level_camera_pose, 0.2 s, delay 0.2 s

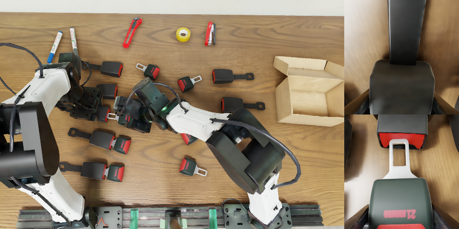R -120 765 251, -65 75 10, 15 -1 99, 51. L -229 766 271, 18 98 -4, 18 1 98, 49. Camera 788, 3 94 33, 100 -3 0
R470691313435575510515499599051 L443691318518598496518501598049

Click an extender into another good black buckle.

R474693311436576508514502599009 L444692317521598495517501598006
